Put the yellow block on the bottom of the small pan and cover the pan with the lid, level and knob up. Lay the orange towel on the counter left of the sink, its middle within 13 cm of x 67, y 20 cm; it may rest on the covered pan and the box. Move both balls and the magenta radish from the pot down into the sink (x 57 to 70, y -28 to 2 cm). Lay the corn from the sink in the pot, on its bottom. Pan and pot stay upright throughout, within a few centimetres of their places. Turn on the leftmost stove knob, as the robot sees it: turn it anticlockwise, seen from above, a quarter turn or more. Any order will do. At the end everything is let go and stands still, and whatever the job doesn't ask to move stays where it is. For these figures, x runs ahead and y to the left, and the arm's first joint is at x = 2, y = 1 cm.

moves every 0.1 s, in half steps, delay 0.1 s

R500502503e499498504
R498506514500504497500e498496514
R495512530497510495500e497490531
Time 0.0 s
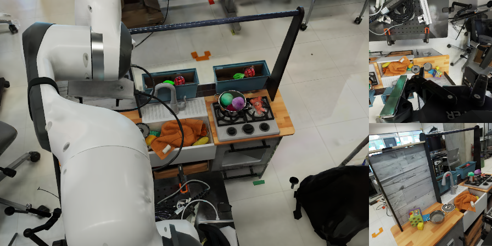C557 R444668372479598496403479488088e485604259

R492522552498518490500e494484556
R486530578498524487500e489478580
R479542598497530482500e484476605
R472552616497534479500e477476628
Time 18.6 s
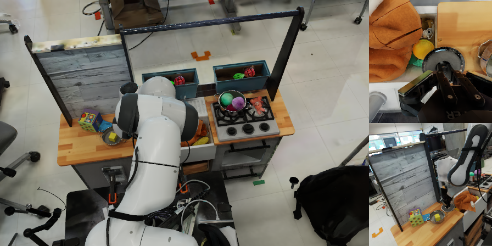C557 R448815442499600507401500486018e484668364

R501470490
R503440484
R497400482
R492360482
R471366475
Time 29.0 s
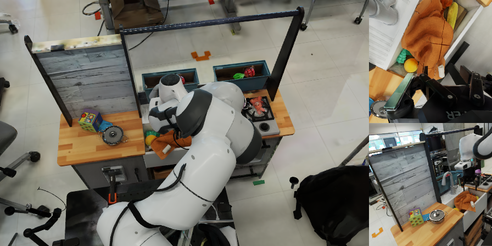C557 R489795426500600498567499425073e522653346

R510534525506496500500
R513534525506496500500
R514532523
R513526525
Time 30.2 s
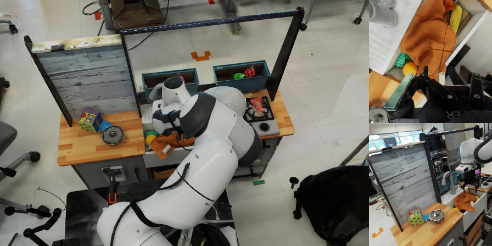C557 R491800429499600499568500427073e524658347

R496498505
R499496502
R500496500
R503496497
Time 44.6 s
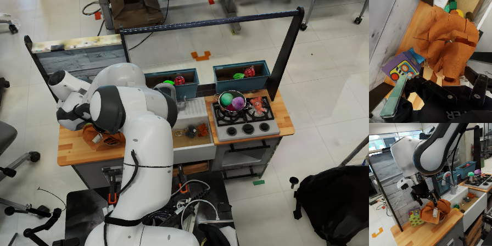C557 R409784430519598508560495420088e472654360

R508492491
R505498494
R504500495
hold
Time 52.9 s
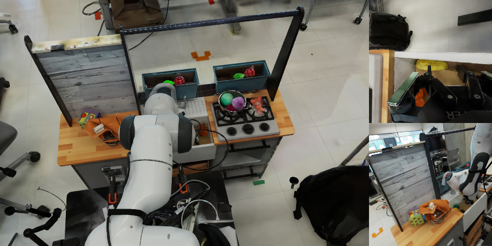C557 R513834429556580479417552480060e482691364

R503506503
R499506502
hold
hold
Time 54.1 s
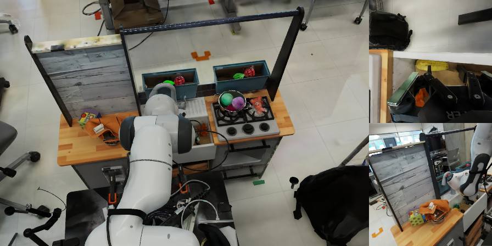C557 R514836428556581480417552479060e482693364

R505518494
R507518495
R504514498
R503508500
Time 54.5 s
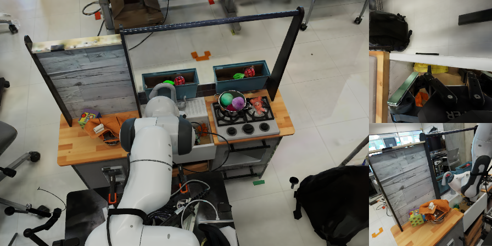C557 R515838428556580480417552479060e482694364

R502504501
R502504501
R511504502
R520504504
R530504505
R537504506
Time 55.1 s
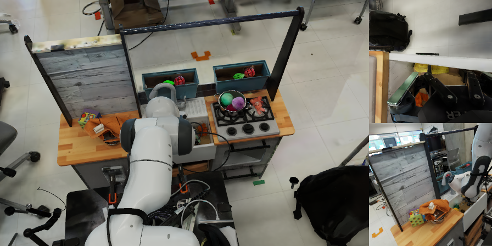C557 R516838428556580480418552479060e482694364

R539506507
R537506506
R527506505
R519504503
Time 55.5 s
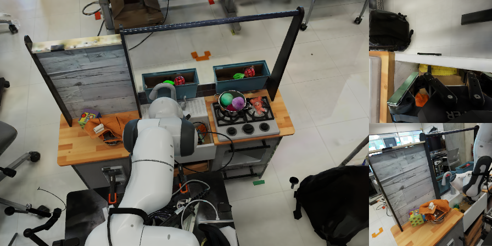C557 R519838428556581480417552479060e484695364

R519504503
R519504503
R521496503
R521488503
R523482501
R524474502
R526466501
R526458501
R528452501
R530446499
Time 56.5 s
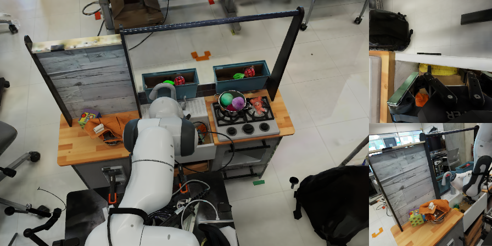C557 R519838429555581480417551479060e484694364

R532442496
R536440492
R540442487
R543442484495504496500
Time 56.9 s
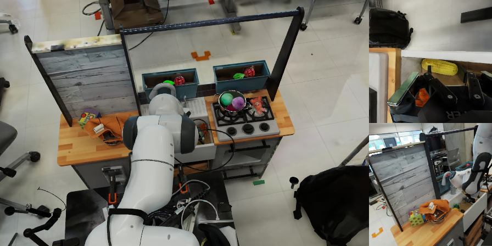C557 R519834431555582482417551479060e484691364

R544444483495504496500
R544446483495502496500
R544448483498504496500
R543450484501506493500
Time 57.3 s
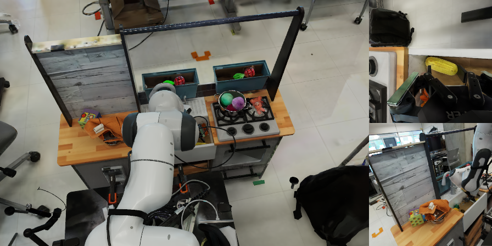C557 R522829432555581482417552481060e485687365

R528458492512514492500
R508466499521520491500
R497474503528524489500
R493478505532524488500
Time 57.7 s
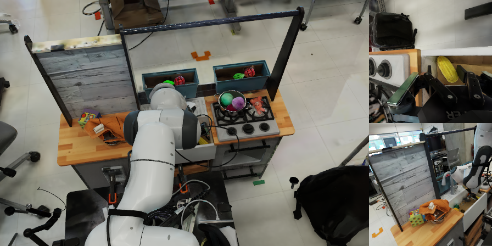C557 R525826434556581484417555491060e485685365

R492484506529522488500
R492488503528520489500
R496490499519514493500
R500490494512510495500
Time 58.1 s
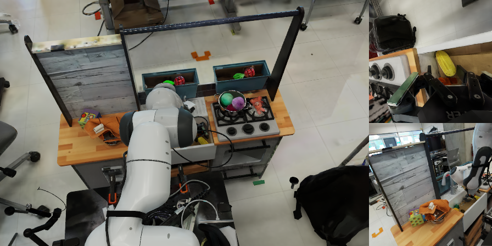C557 R523826437558581489419559507060e483685365

R496492489507506495500
R492492491504504495500
R487492491
R482494490
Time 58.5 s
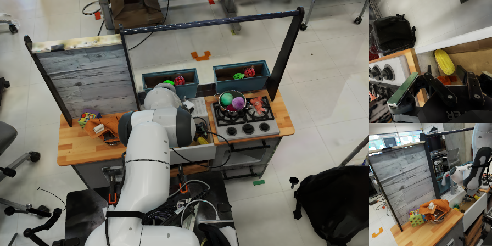C557 R522826437558581490420559509060e482685365

R482494490
R481494489
R488494487
R493494486
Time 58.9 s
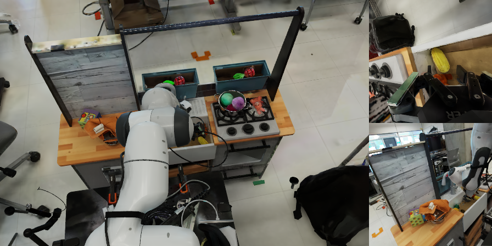C557 R519826438558581491420559509060e480685365

R500494484
R502494483
R502494483
R502494483
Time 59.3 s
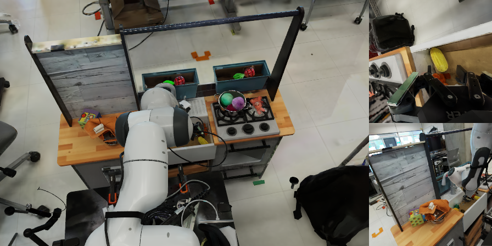C557 R519826438558581491420559509060e480685365

R502494486
R501492490
R498490493
R497490495
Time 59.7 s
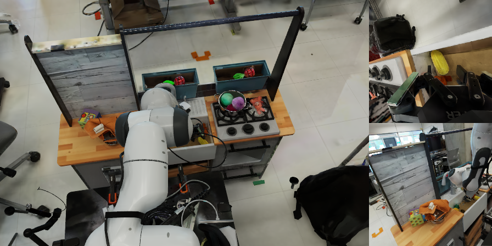C557 R520827436559580490421560510060e480685365

R497490497
R498492499
R500494500
R501498498
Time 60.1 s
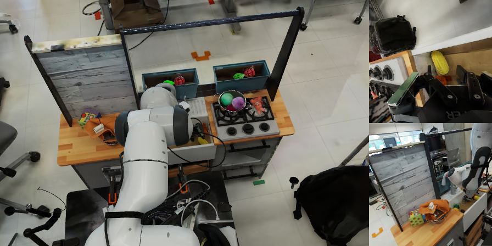C557 R519825436560580490421560510060e480684365

hold
hold
hold
hold
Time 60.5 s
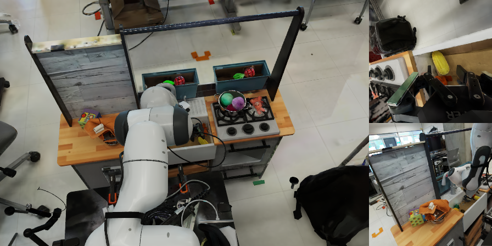C557 R519825436560580489421560510060e480683365

hold
hold
hold
R497502503
R497502503
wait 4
R496470502
R491438498
R488400495499496502500
R486370488497494503500
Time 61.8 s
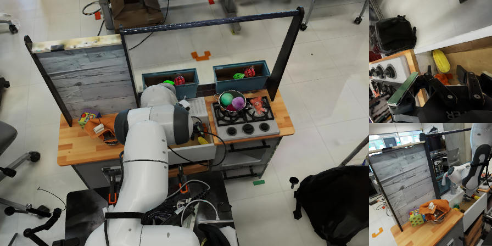C557 R519818438559580491421560511060e480676364

R489378485495482512500
R494396482491470519500
R501420480489462525500
R507434480488458529500
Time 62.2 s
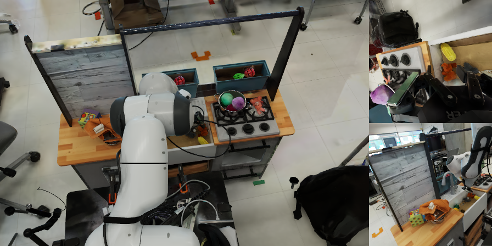C557 R518803439554584496416554498060e484662362

R512440484490456531500
R511440491490454531500
R508438494491454532500
R507438495491452532500
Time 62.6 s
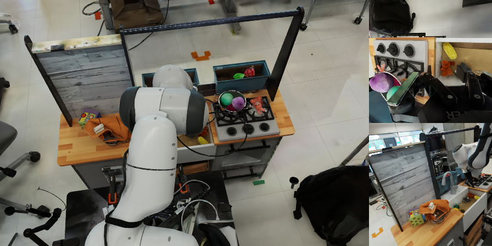C557 R521795440542591503412541476060e493651357

R507440498491454532500
R507442498491454532500
R508446499491456532500
R510450503492456530500
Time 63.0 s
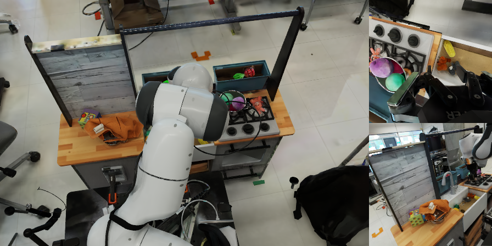C557 R523786441527596506416527453060e505645351

R513458506492456530500
R516462509492456530500
R532464515490460523500
R547462525490466515500
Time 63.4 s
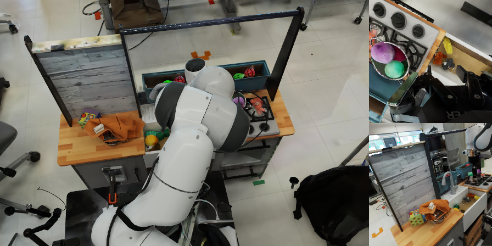C557 R526780443514599508424516437060e513643347

R557472536492474506500
R557484544495482503500
R555502547494486500505
R555516550496488502505
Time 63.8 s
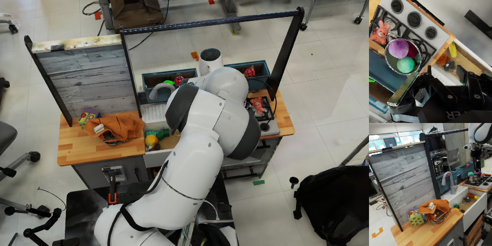C557 R537772448514599507434515427063e518645345

R558524550496488502506
R561526552496490502500
R563526552496490502500
R565524553497490500500
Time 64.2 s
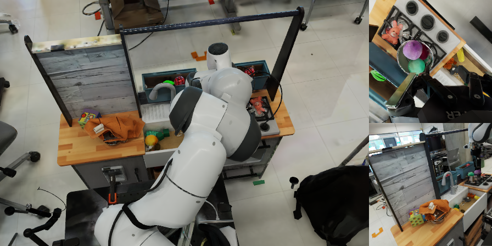C557 R545772453516598507438515423067e520650346

R565524553497490500500
R565524553497490500500
R543524542497494500500
R537532540497494500507
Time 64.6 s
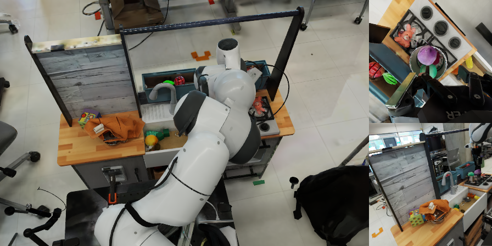C557 R556772458518598507443516420067e521657349

R528536538496494502507
R530538536497494500505
R522534530
R514540523
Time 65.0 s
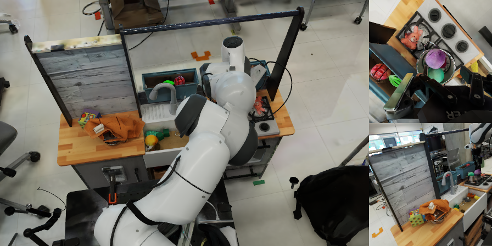C557 R560774462519598507445517418074e521664351

R510542516
R507542514
R507540514
R508538512
